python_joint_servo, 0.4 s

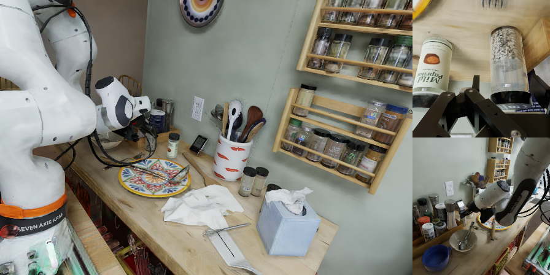R joints -81 -32 122 -150 4 206 36, 484 316 84, 68 15 -71, -23 97 -1, 65. Camera -80 -530 508, 69 62 -37, 71 -68 17
arm.servo_j([-1.419, -0.564, 2.126, -2.611, 0.066, 3.595, 0.632])
arm.gripper.move(0.065)

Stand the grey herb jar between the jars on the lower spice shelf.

arm.servo_j([-1.496, -0.604, 2.187, -2.560, 0.039, 3.612, 0.666])
arm.gripper.move(0.066)
